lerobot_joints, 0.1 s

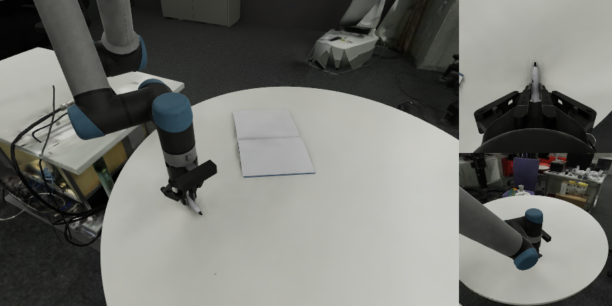R joints -216 -60 116 -145 -90 -11, 511 -201 25, 0 1 -100, -42 -91 -1, 16. Camera 796 -550 594, -31 67 -68, 91 42 0
{"j1.pos": -215.7, "j2.pos": -60.5, "j3.pos": 115.7, "j4.pos": -145.0, "j5.pos": -89.8, "j6.pos": -10.6, "grip.pos": 18}

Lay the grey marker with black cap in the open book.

{"j1.pos": -213.6, "j2.pos": -63.6, "j3.pos": 115.3, "j4.pos": -141.6, "j5.pos": -89.9, "j6.pos": -11.7, "grip.pos": 0}
